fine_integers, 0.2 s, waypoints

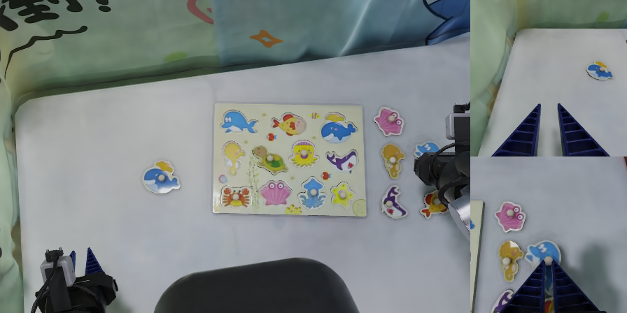R 337 -432 46, 52 -7 -85, -15 -99 -1, 11. L 249 235 110, 81 3 -59, 4 -100 0, 26. Camera 123 -13 1134, 24 -4 -97, -15 -99 0
33748,-43154,4607,29814,-2220,8443,1115,24942,23530,11022,-27777,-542,-14202,2562

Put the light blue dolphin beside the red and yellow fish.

34069,-44862,2205,29704,-2590,8431,0,24955,23541,11014,-27773,-536,-14175,2616
